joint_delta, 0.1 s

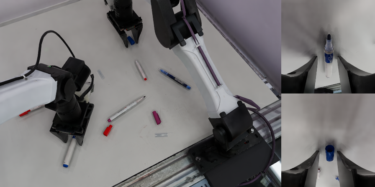R joints 7 151 137 -76 0 4, 465 -245 13, 0 0 -100, 5 -100 0, 34. L joints -48 117 76 -50 0 -10, 215 55 13, 0 0 -100, -62 -79 0, 38. Camera -110 6 718, 45 -23 -86, -46 -89 0

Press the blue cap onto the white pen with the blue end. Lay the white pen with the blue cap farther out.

R498501496503501502499 L500500500500500501499
